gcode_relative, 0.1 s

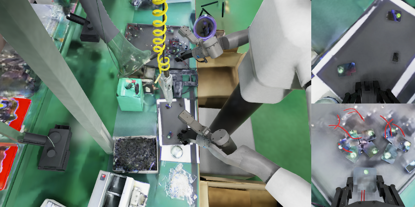R 284 -281 23, 49 -41 -77, -65 -76 -1, 41. L 267 156 16, 48 -37 -80, -62 -78 -1, 22. Camera 364 460 893, 3 -46 -89, -100 -7 0

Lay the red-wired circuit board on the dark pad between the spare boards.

T1 G91 G1 X2.0 Y0.3 Z3.2 A-0.2 B-0.2 C0.1 S0.0
T2 G91 G1 X0.0 Y0.0 Z0.0 A0.0 B0.0 C0.0 S22.4
